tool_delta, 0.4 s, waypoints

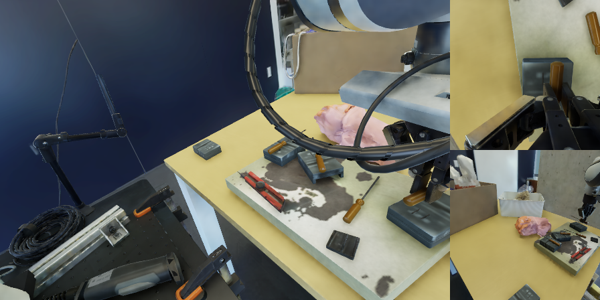R 229 260 235, -1 100 -2, -32 1 95, 14. Camera 377, -11 49 86, 97 22 0

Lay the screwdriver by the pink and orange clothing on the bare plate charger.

R494499519499499499487
